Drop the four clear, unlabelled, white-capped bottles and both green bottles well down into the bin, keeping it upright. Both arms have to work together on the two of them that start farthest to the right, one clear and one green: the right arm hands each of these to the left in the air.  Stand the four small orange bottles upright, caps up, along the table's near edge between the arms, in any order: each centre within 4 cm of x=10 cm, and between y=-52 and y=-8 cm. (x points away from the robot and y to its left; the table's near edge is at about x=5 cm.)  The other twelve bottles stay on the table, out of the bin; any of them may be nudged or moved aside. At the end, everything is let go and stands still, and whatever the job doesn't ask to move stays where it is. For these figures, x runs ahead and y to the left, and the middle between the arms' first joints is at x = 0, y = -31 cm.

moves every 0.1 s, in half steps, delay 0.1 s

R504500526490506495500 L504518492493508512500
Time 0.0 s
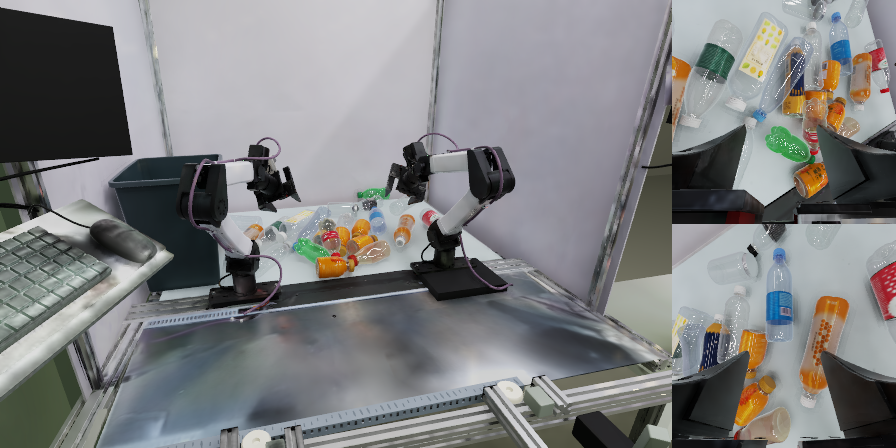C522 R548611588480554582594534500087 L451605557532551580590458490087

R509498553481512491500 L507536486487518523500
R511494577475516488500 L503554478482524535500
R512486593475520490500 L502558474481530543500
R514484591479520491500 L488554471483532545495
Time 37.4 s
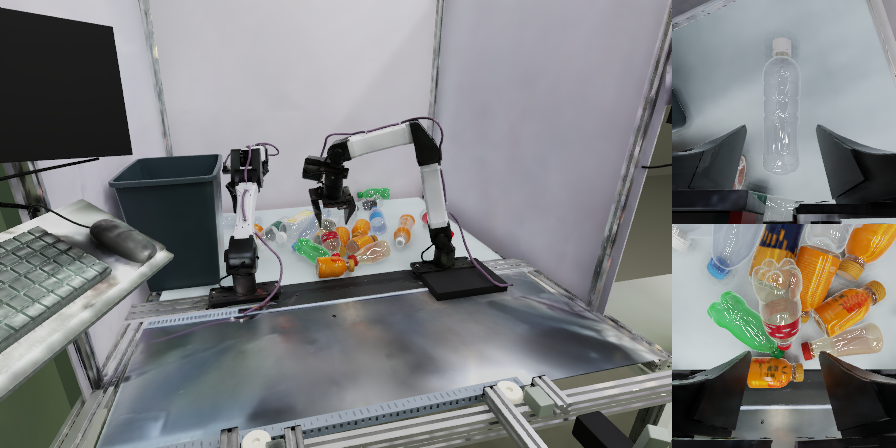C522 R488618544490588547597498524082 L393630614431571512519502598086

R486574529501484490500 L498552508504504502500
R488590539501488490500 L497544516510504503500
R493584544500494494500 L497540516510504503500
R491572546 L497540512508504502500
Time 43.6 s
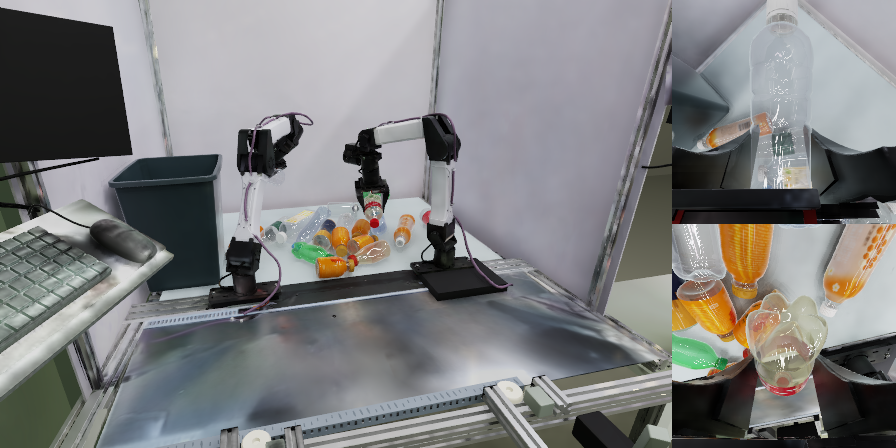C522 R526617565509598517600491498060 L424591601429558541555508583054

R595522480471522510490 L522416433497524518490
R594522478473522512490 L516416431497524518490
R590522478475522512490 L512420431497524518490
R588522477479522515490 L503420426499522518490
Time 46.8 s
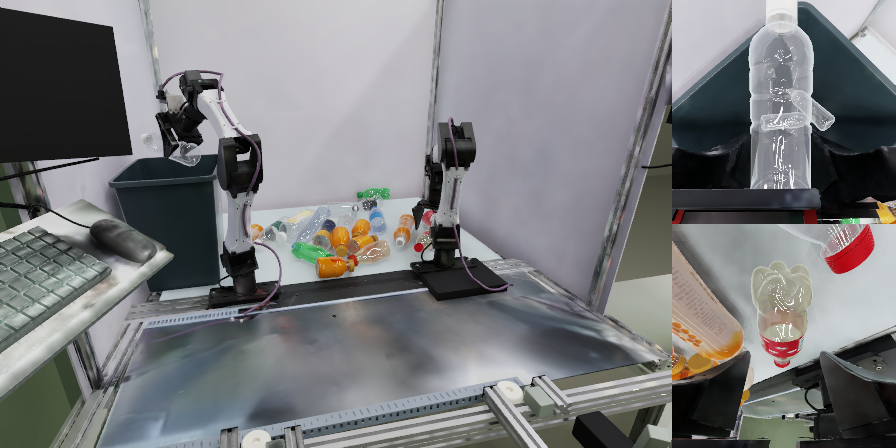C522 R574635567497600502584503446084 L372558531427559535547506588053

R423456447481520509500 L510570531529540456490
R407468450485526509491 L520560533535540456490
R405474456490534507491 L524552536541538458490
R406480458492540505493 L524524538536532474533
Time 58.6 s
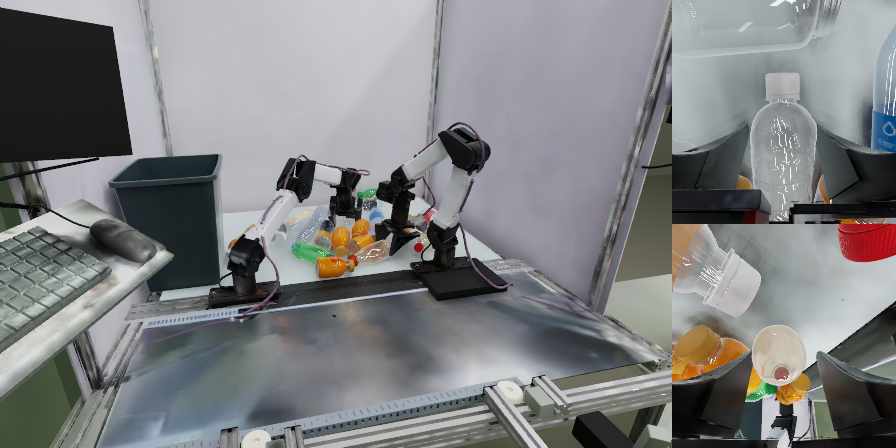C522 R533645547488599495549502413076 L501650619507580559599502487080

R491512513506498504500 L504482506508498497500
R491502511506498504500 L500482502506498498500
R493500510 L500482502
R496500506 L500482502506498498500
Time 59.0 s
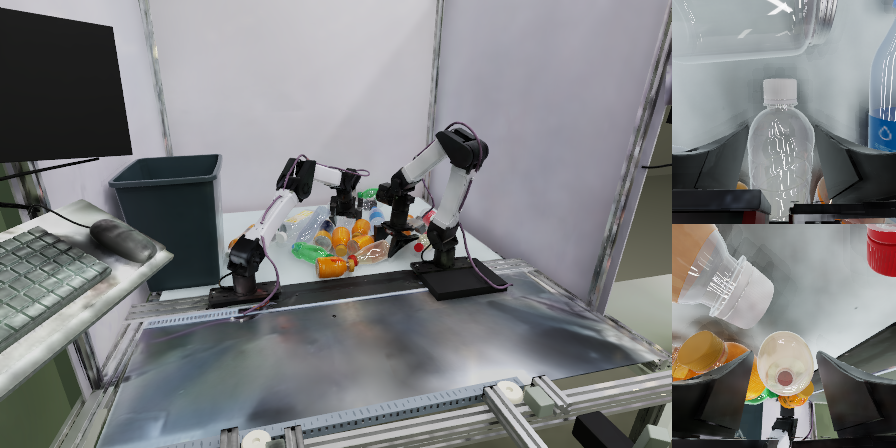C522 R532647548486599497549504413076 L502650620508579561599501487080

R496500506 L500482502506498498500
R498500504 L500482500
L498484500
R500500502500500500460 L500484502504498498460
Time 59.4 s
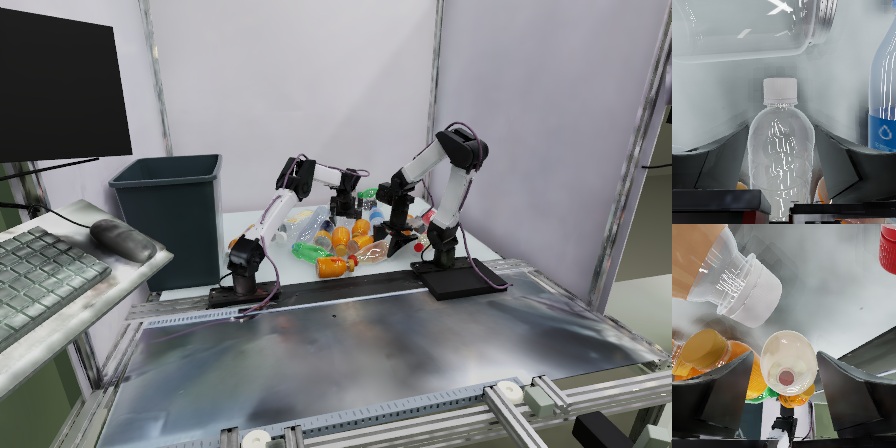C522 R532647549485599498550506413076 L502650620508578562599501487080

R500500500500500500460 L500484504504498498460
R500500500500500500460 L502486506502498498460
R500500500500500500460 L500492504502500498460
R500500500500500500460 L500496502500500500460
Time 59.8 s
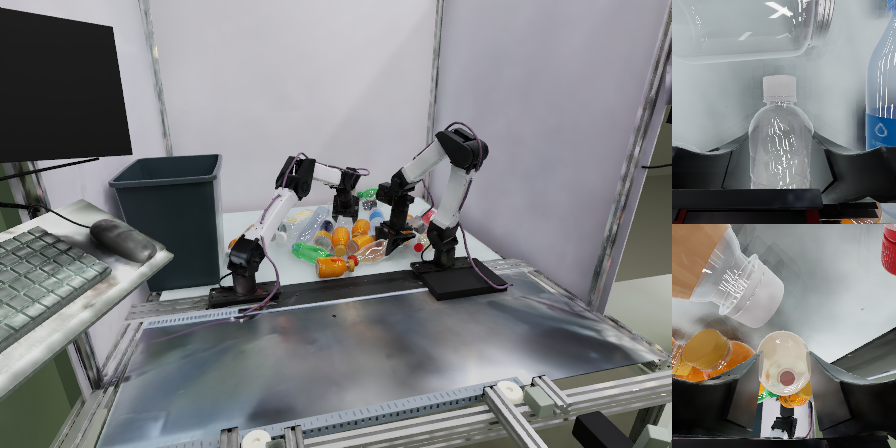C522 R532647549485599498550506414051 L502649620508577563599501487052

R500500500500500500460 L500496502500500500460
R498486500 L502482502
R498472500 L502468504
R496436500 L502432504504500498490
R490402503 L502408504506500496490
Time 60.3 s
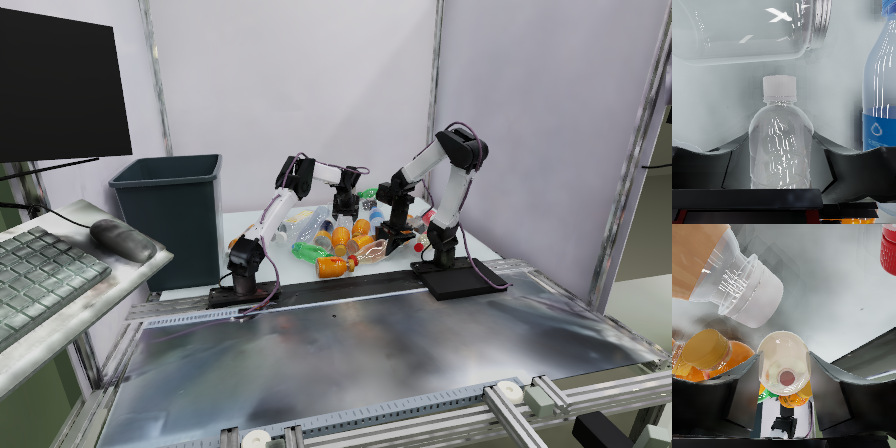C522 R532647548486599498550505413051 L502646620508577563599501487052

R488372503 L496390498508500497490
R492364496 L496374496510500495490
R507382480 L496380496510500495490
R514398473492502496490 L496396494508500495490
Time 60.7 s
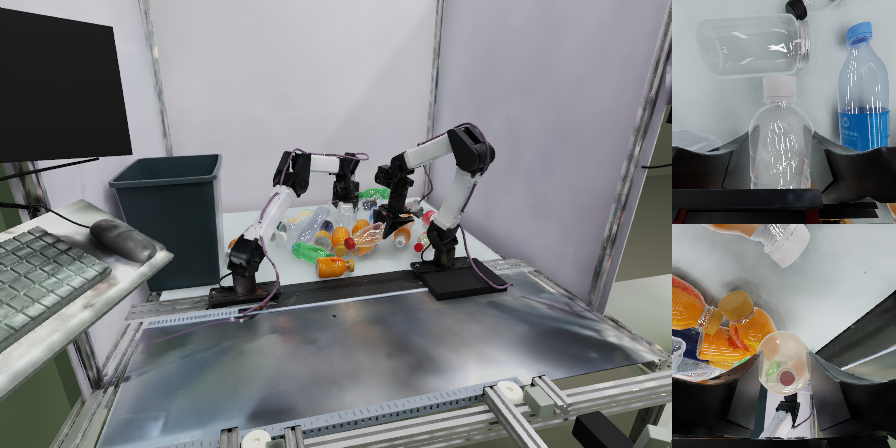C522 R530630551483599502550510414051 L502631621510573567599498487052

R514432473492502496490 L496440494
R509458477492502496490 L495480490
R505476482 L495506490496500504490
R501478488 L497512492496500504490
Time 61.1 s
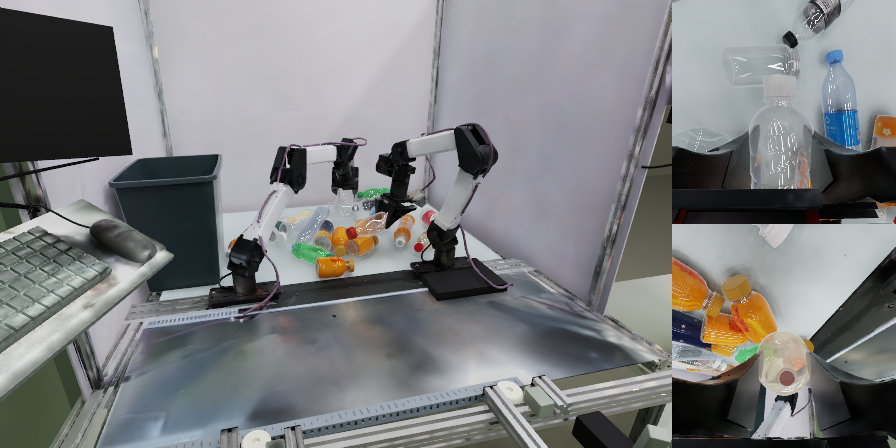C522 R532622549486599499550506413051 L502619621512569571599496487052

R494478494 L498512494
R492478498 L498512494
R492480499 L498512494
R494486498 L498512494
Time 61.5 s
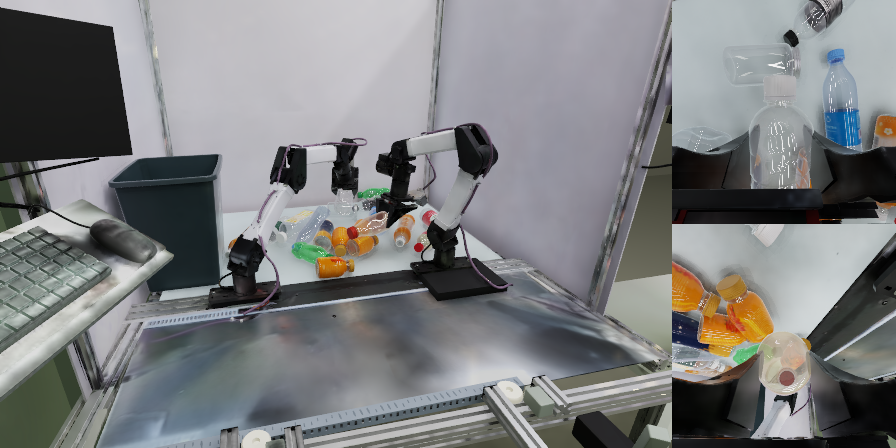C522 R532621548486599498549505413051 L502619621512570571599496487052

R498492498 L498510496
R498496498 L498508496
hold
hold
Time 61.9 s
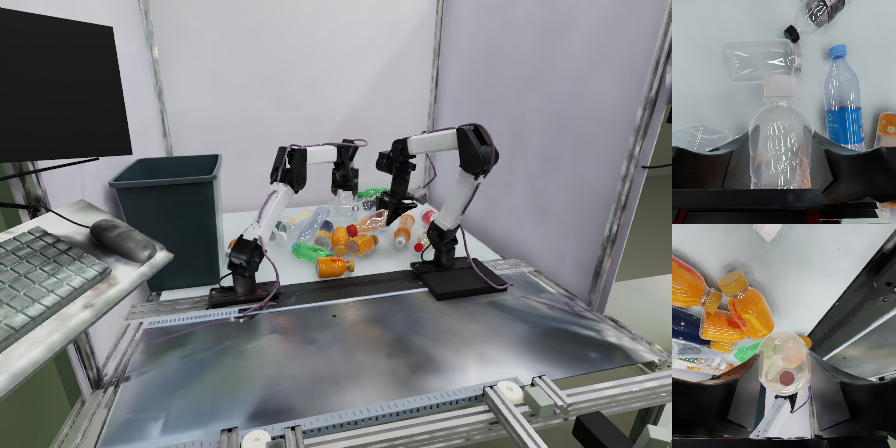C522 R532620548486599498549506413051 L502620621511571570599497487052

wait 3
L490470493502504502490
L483444485506506506490
L475422478508508506490
L468404474511508509490
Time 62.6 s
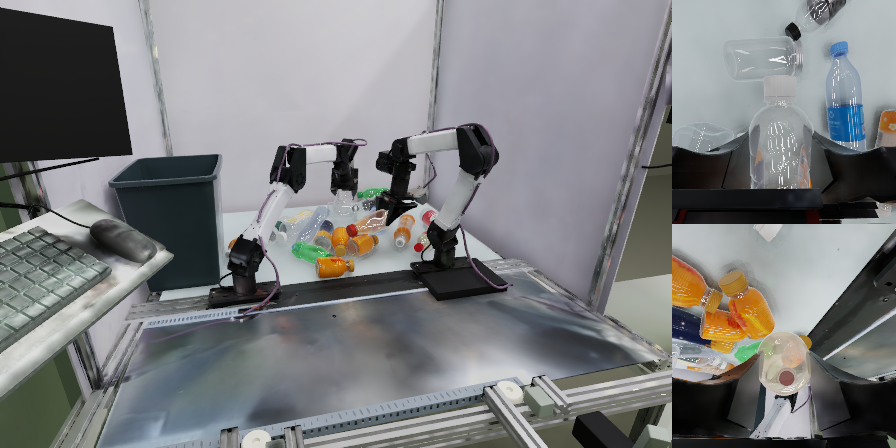C522 R532620548486599499549506413051 L501618619511571570599498486052

L464398472513508511490
L462410474511508513490
R494496528496508498490 L460424471509508515490
R488490557492516496490 L458434469507508514490
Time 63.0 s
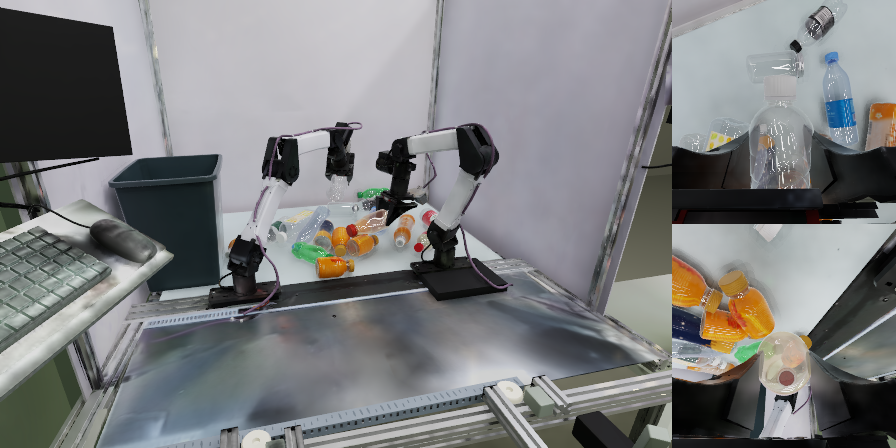C522 R531620548486599499549506413051 L497601615512565575599501483052

R485486579488522495490 L454440467507508516490
R491490588486526495490 L452438467507508516490
R495494584484524495490 L448432469509508515490
R497494582484524495490 L446432469509506515490
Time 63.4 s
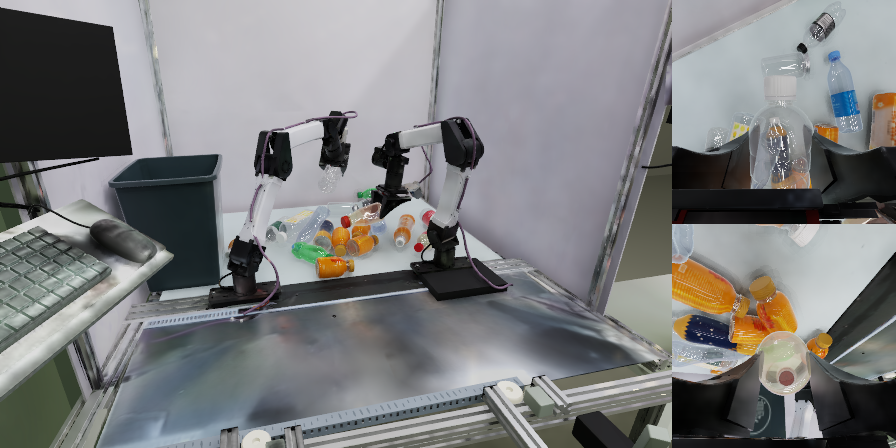C522 R528617561487599497540502408051 L491590610511563577598507480052

R499498580484524497490 L444438468509506517490
R501502580484524497490 L442440468509504517490
R503502578484524497490 L440446470507504516490
R503504580484522499490 L436450470507502516490
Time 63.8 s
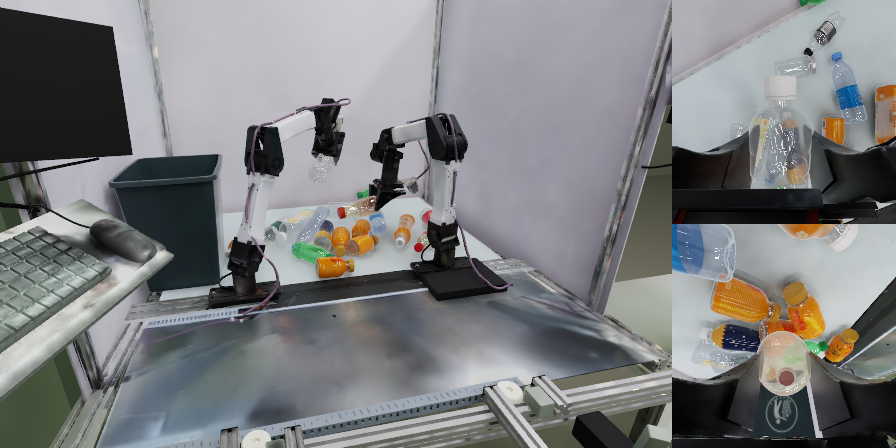C522 R526616576488599494529497404051 L485578603511558580596514477052

R505508580486522499490 L430450470507502516490
R507508577486522499490 L428454469507500516490
R505512576486522499490 L426454469507500516490
R501514578488522501490 L426456471507500516490
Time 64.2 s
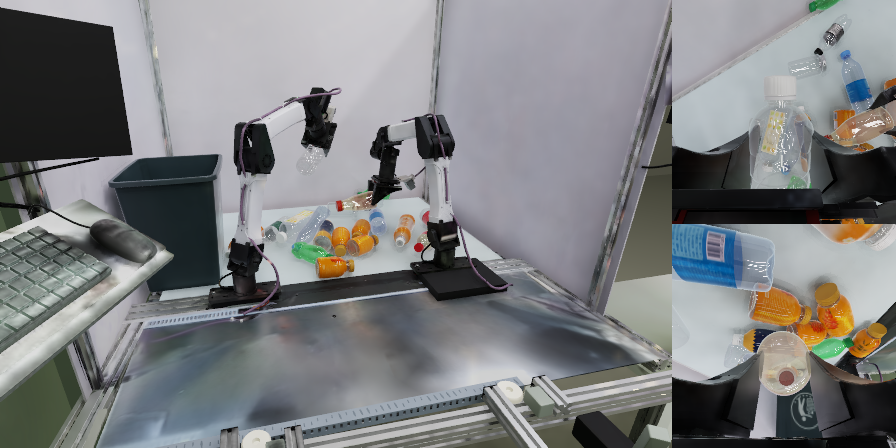C522 R525617591487599492520495402051 L476568597509554583595520476052

R501518576488520501490 L428462471505500518490
R497522576492518499490 L426464471505498518490
R491524576494516500490 L426468471505498518490
R489526573496516500490 L426472471503498518490
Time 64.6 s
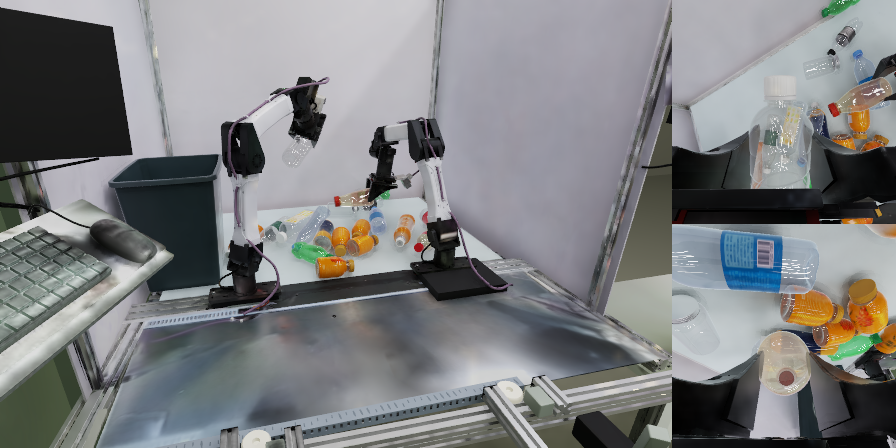C522 R523619605485599492513494401051 L466559590507550586594526478052

R482536569498512500490 L422472471503496518490
R476542565500510498490 L422474471505496518490
R472546562502508498490 L422478471503494518490
R473560550504506498490 L422482471503494518490
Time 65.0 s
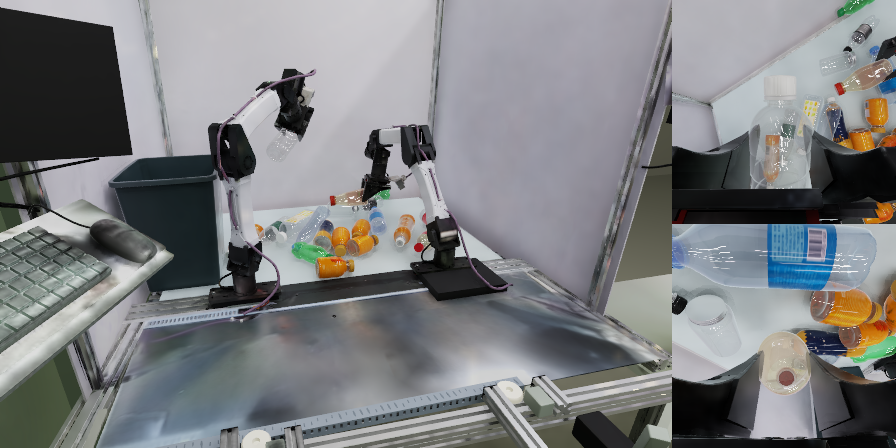C522 R519623617484599495509496400051 L455551584502546589593533481052

R475574541504506498490 L422478473503492518490
R474582530504504498490 L423484475503492518490
R483592519 L421488475501490518490
R492604507 L419490477501490516490
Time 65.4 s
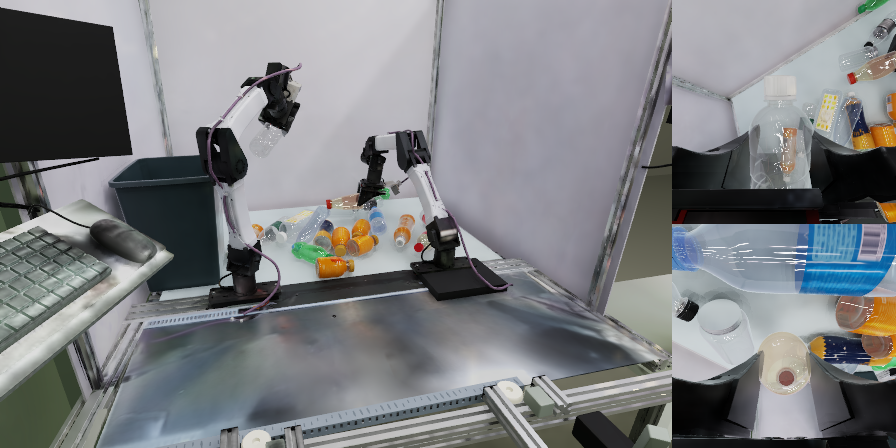C522 R515630624483598498507499400051 L443545577496542591591539486052

R502606500 L421490479499488516490
R504584500 L421492479499488516490
R502564502 L423494479497488516490
R504548500 L423498481497488516490
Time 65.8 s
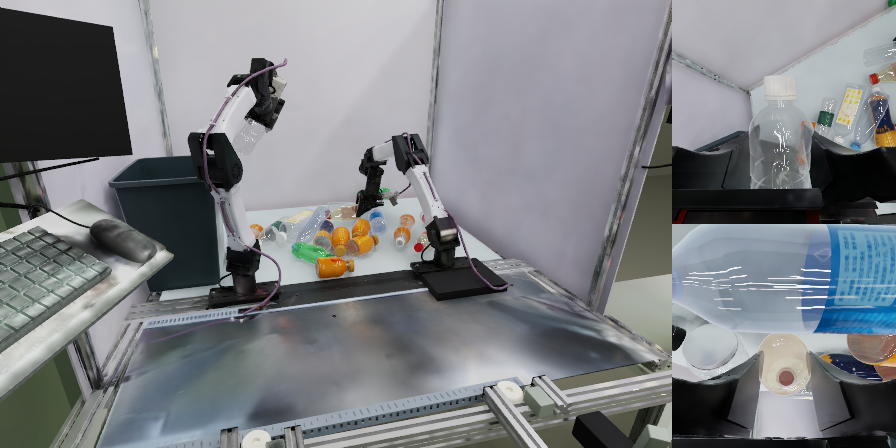C522 R514642624483599497506498400051 L429541570486538592589545495052

R504538496 L425500481495486514490
R507536490 L427502483495486514490
R507532488496502494534 L427504483495486512490
R509532487494502494534 L427506483493484512490
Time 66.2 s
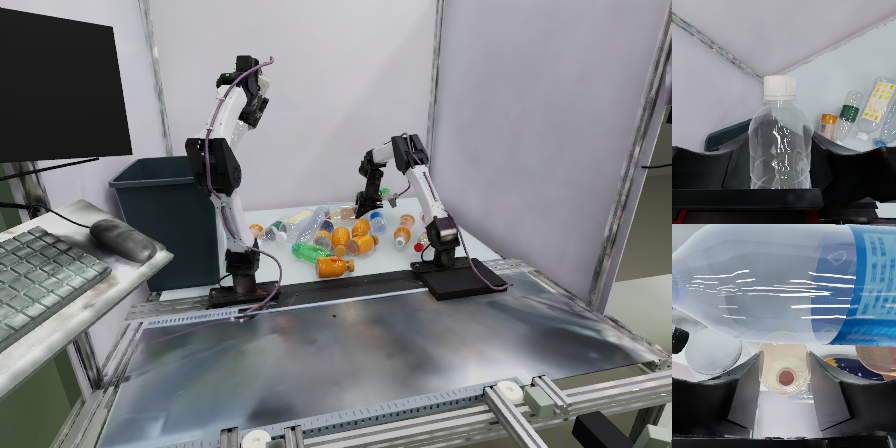C522 R513643625482598500506501400052 L416538563474535590586550506052

R509532485494502494532 L427508483493484510490
R509530485494500494500 L429508486492484507490
R509498487494500496500 L427516487490482505490
R504462492 L427520487490482501490
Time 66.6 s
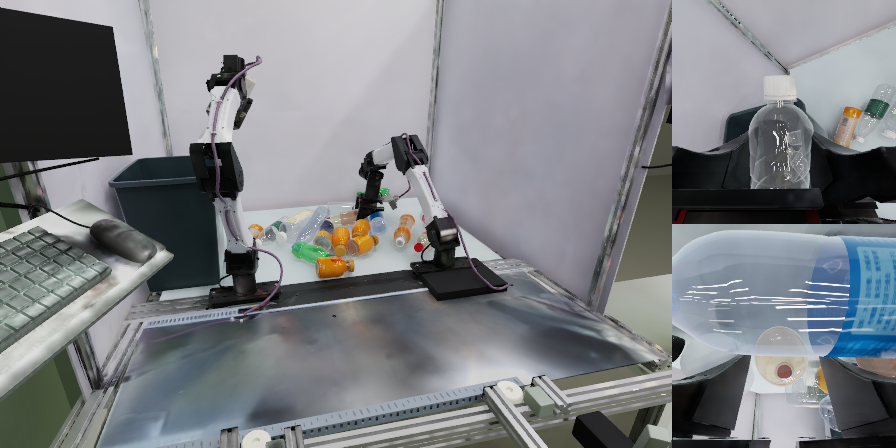C522 R514646624483599499506500400084 L403537556460533586583554517052

R502430498 L426530491488482497490
R500404502 L426538491486482493490
R507394508504496498500 L430548498487482485490
R520400507506494494500 L432558504487484479490
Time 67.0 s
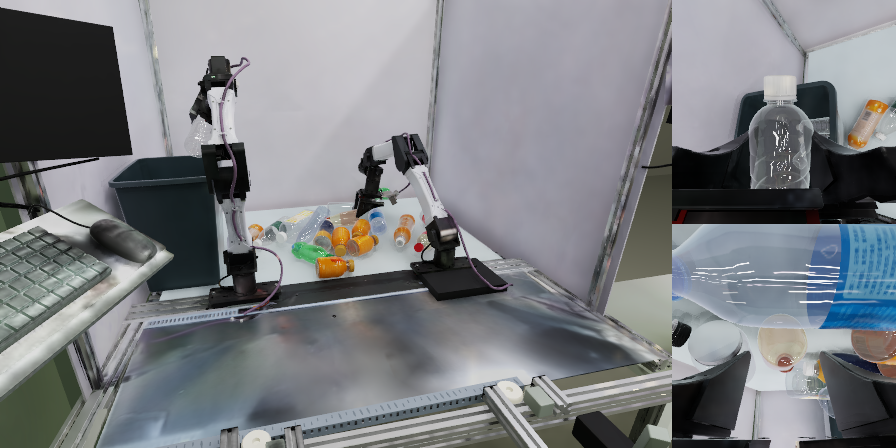C522 R514639625483599499506500400084 L390539549448536577579554529052

R539422522515484491500 L435572510488486471490
R554446539521476487500 L439582516490486465490
R563460556529470484491 L444594525493486455490
R570464570537468484491 L448602529495486450490
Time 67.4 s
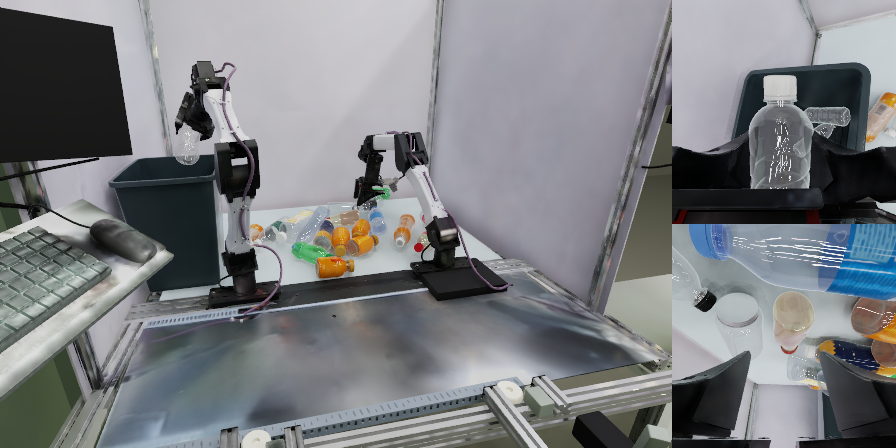C522 R515628629486599506513508401083 L380546544442544568579548537052

R571470579539468482493 L452604529498486444490
R567468584543468483500 L458606527500486440490
R556468598547468481500 L466604528504486438490
R550474605549470481500 L472604526506486438490
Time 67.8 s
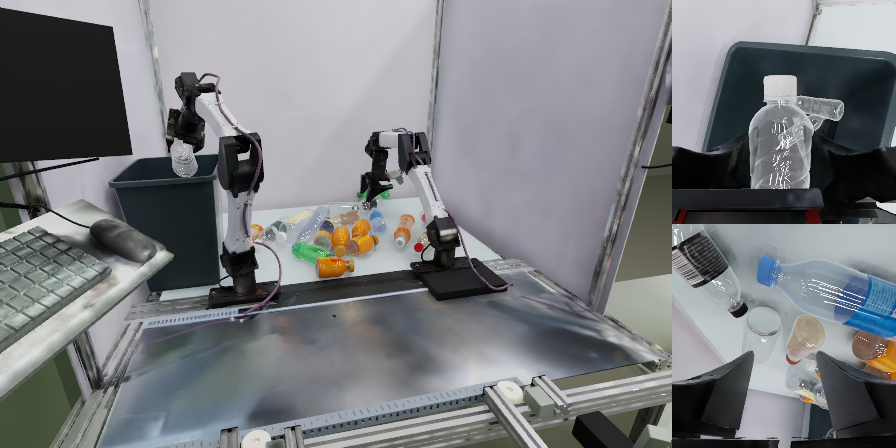C522 R524626637491598518527520406076 L372558543445557561583531546052

R543484607547472481500 L480594525508486440490
R538494599541476483500 L485580523507488446490
R535496588537480484500 L489566523509490454490
R528488570531484488500 L493552524506496464490
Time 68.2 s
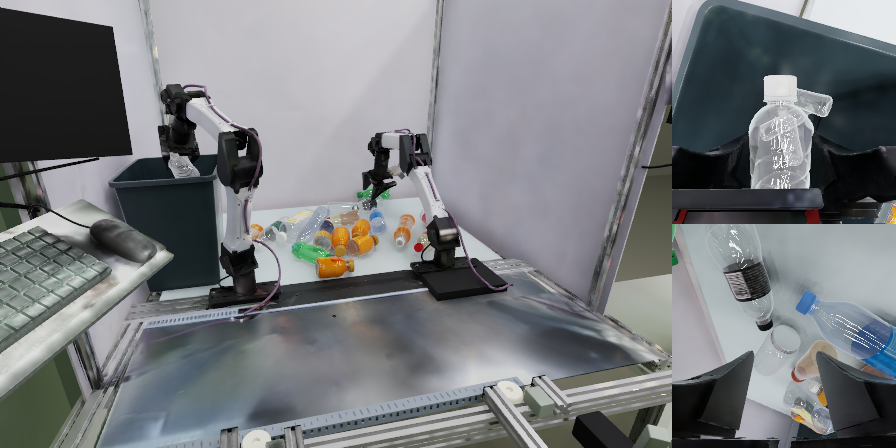C522 R528627648495594532540532414076 L369568543453567558583512554052

R524482564529488490500 L495540524504500474534
R524482558525490492500 L495530524503502480534
R525488554521492491500 L493528522501502482532
R525490552521494491500 L493526520501502484500
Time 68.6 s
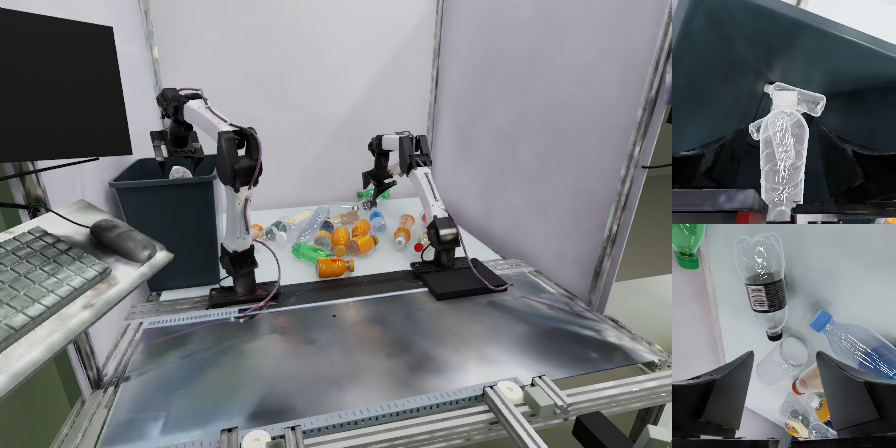C522 R529628653496592540547537420076 L369571543456569558583505556084

R525488552521494491500 L491526519501500484500
R523482550520494493500 L491524515501500488500
R523482550520494493500 L495514512501500492500
R523484548518496493500 L500502504
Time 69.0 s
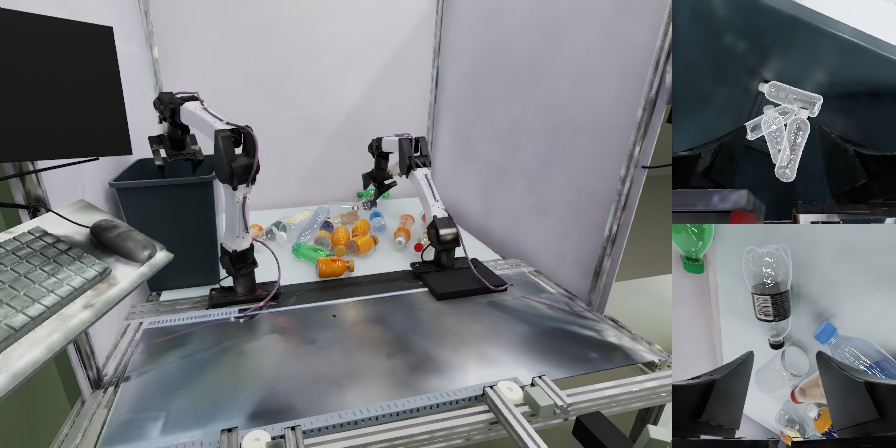C522 R529630656498590543550538422076 L368574545461571558583500556085

R523480544518498495500
R520474539516498497500
R520470535516500497500
R520472531514500499500
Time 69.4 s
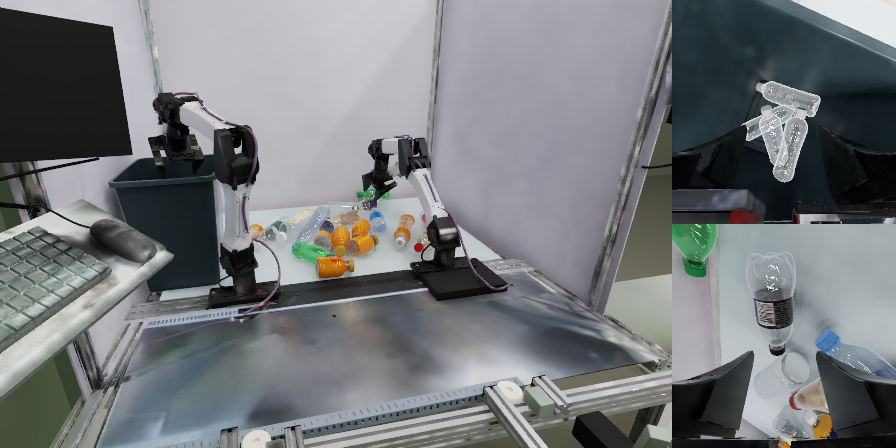C522 R530631658498590544552539424076 L368575546462571559583499556085

R520472531514500499500
R518472531514500499500
R516474527512500499500
R511478521510500499500
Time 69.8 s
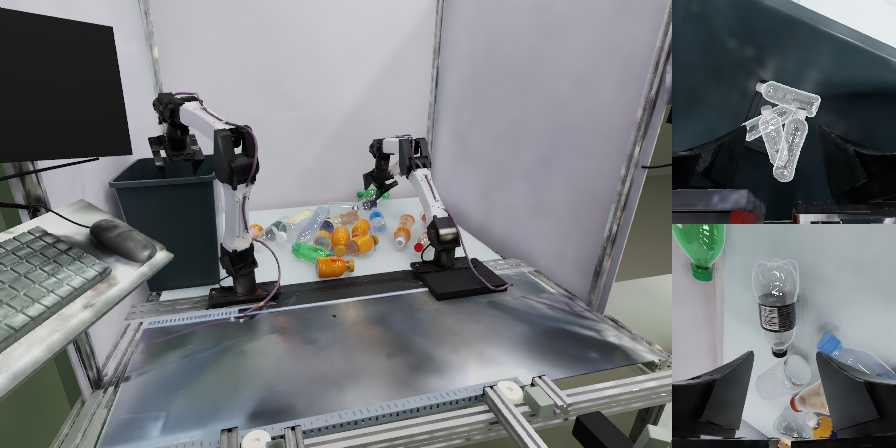C522 R531630660498588547552541425076 L368575546462571559583499556085

R503490510
hold
R496502498
R496502496
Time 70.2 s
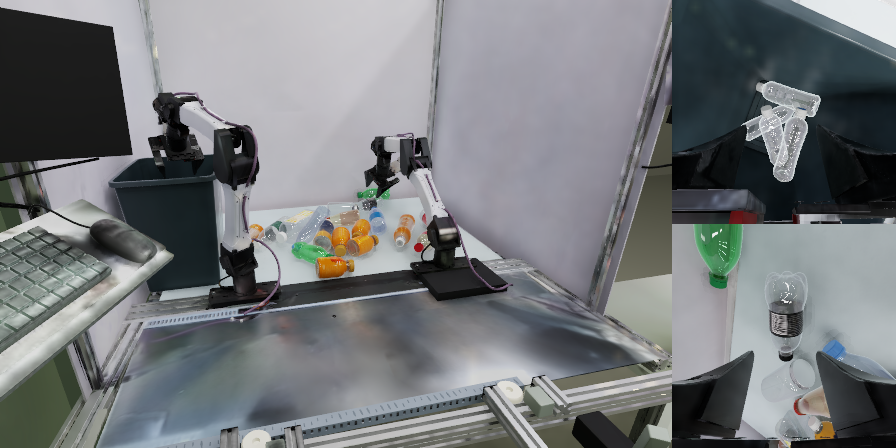C522 R533627662499586550552543427076 L368575546462571559583499556085

R496502496
R496502496
R498502496
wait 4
L512474505508498504500
L525448510518496505500
L543424513528496506500
L559404514536496508500
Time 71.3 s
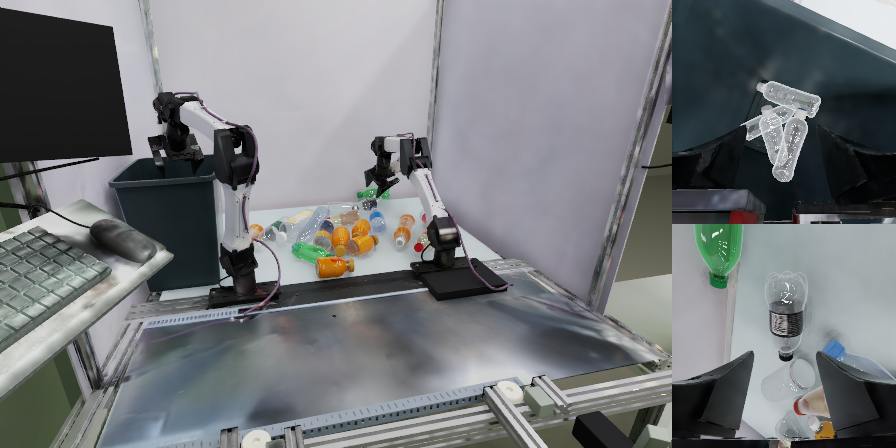C522 R533627662499586550553543427076 L369573546461571559582498557085

L567398512540496506500
L571402510540496503500
L571410510540496499500
L571420512538498496500
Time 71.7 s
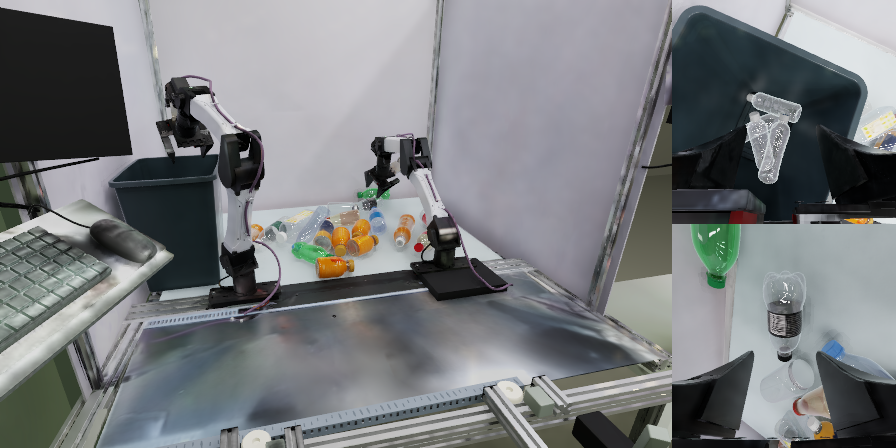C522 R533628662499587550553543426076 L378560547458559569582492557085

L577428511537500490500
L582430507537502488500
L584434507535504484500
L590450506531508480500
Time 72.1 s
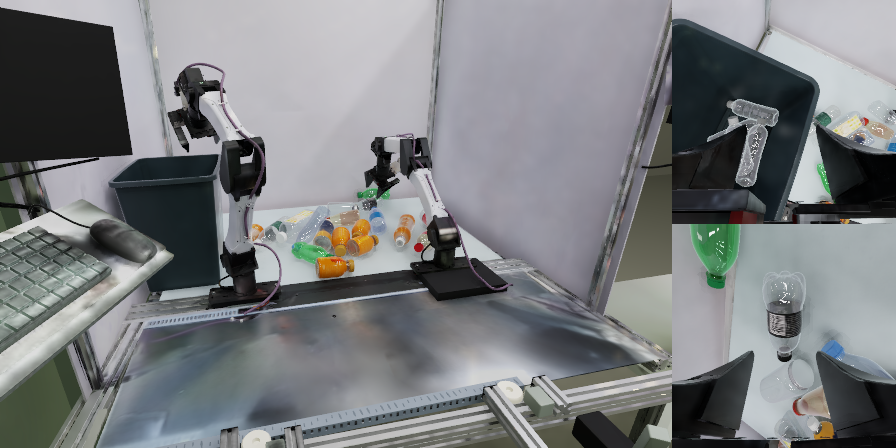C522 R533628662499587550553543426076 L390552549462549578583480553085

L594462506528510474500
L594474506524512471500
L592494510514514467500
L589514512506516464500
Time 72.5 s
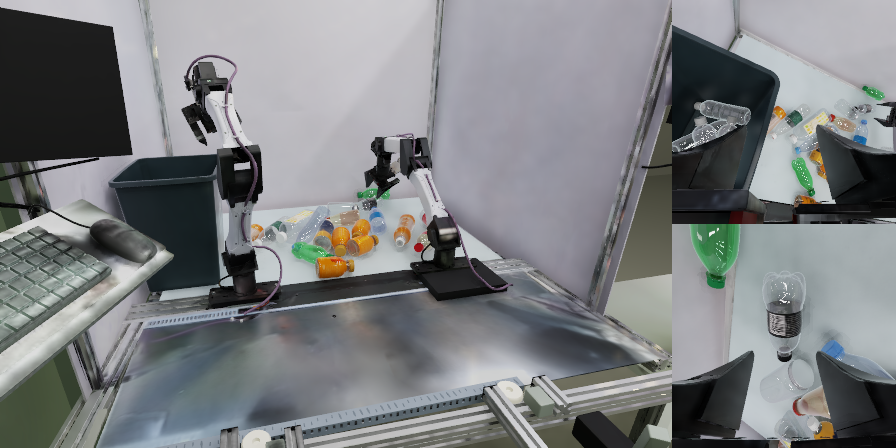C522 R533628662499587550553543426076 L404545549472542586583466543085

L585538517496516462500
L583556517487516459500
L581564517480514461500
L577568515478512463500
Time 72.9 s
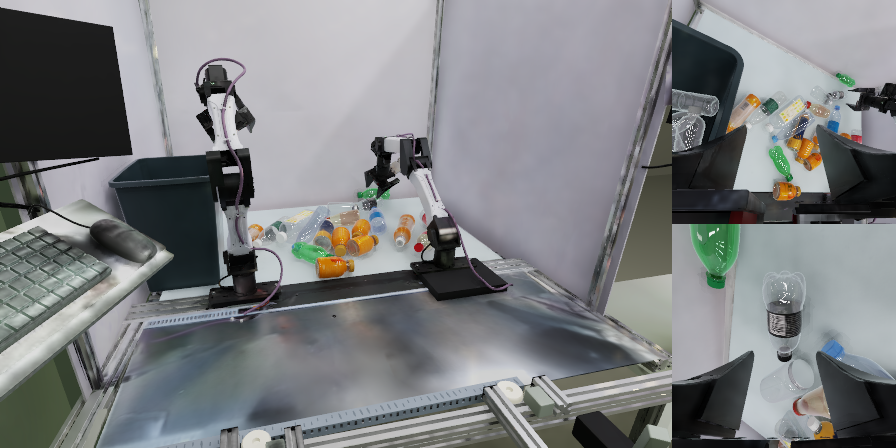C522 R533628662499587550552543426076 L417549552487545589581453535085

L575578517472510464500
L569588518468508466500
L565590518464506470500
L561592516464504472500
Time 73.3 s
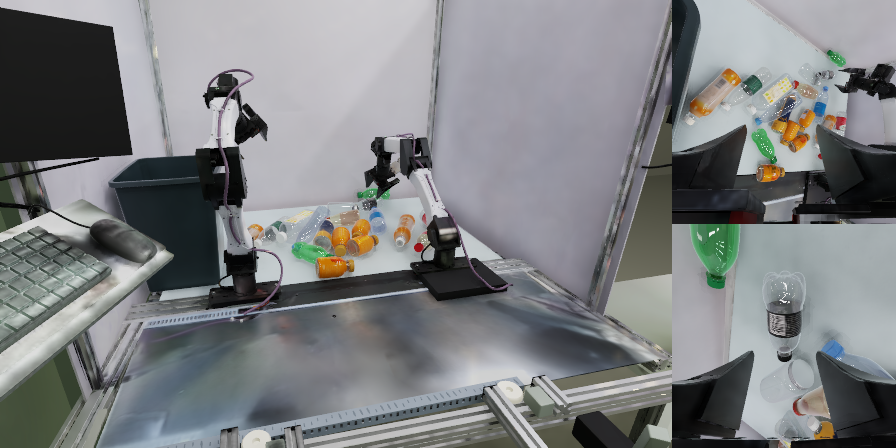C522 R533628662499587550552543426076 L428558554502555584576445535085

L559594514461504476500
L557596512461502478500
L556598509459500481500
L554600507457498483500
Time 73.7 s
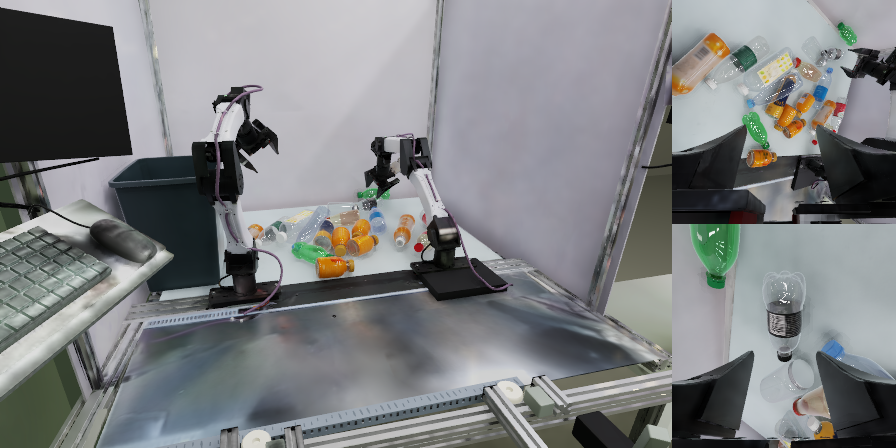C522 R533628662499587550552543426076 L436570557511567573571443542085

L550598505457496485500
L546600499457494487500
L544604495457494489500
L545604491456494491500
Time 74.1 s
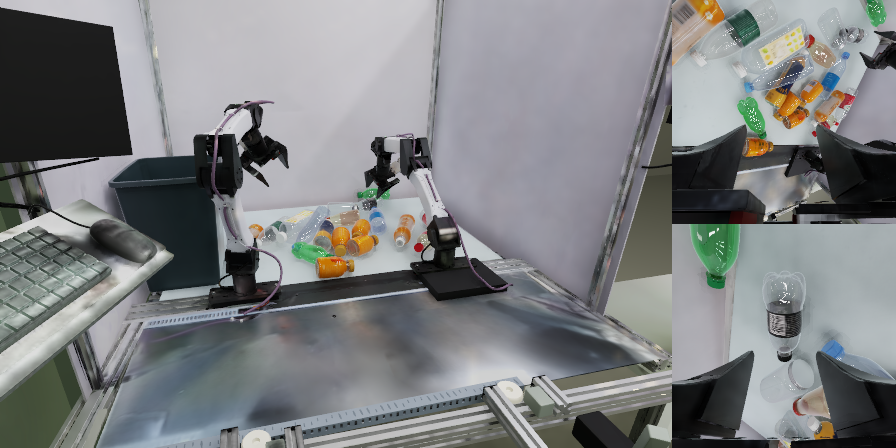C522 R533628662499587550552543426076 L444583559516579560567447552085

L543604489456494493500
L541602487456492495500
L539602482458492497500
L537602480458492499500
